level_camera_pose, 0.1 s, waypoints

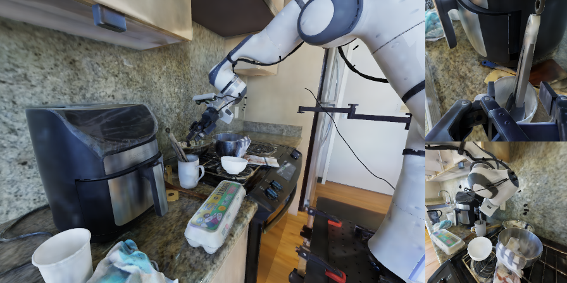R -84 177 703, -54 61 -58, -66 11 74, 55. Camera 385, 0 26 97, 100 -1 0
R479544426446561442434511574055

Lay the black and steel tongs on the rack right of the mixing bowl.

R474545427443555439436515575055
